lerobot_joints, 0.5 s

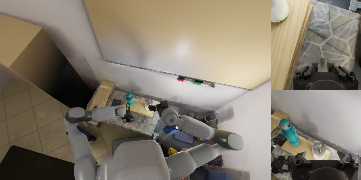R joints 17 14 -35 138 153 -35 79, 417 -204 358, 56 10 -82, 17 -99 0, 89. L joints -24 -67 96 -91 -53 28 23, 386 -20 35, -5 -36 -93, -99 15 0, 26. Camera 79 -35 1342, 43 -3 -90, -10 -100 -2
{"right_j1.pos": 16.6, "right_j2.pos": 14.5, "right_j3.pos": -34.8, "right_j4.pos": 138.1, "right_j5.pos": 153.3, "right_j6.pos": -35.0, "right_j7.pos": 78.6, "right_grip.pos": 100, "left_j1.pos": -23.8, "left_j2.pos": -67.1, "left_j3.pos": 96.3, "left_j4.pos": -90.9, "left_j5.pos": -52.5, "left_j6.pos": 27.6, "left_j7.pos": 22.9, "left_grip.pos": 29}

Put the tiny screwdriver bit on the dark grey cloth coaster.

{"right_j1.pos": 16.6, "right_j2.pos": 14.5, "right_j3.pos": -34.8, "right_j4.pos": 138.1, "right_j5.pos": 153.3, "right_j6.pos": -35.0, "right_j7.pos": 78.6, "right_grip.pos": 100, "left_j1.pos": -23.6, "left_j2.pos": -67.5, "left_j3.pos": 96.4, "left_j4.pos": -90.3, "left_j5.pos": -52.7, "left_j6.pos": 27.5, "left_j7.pos": 22.6, "left_grip.pos": 29}
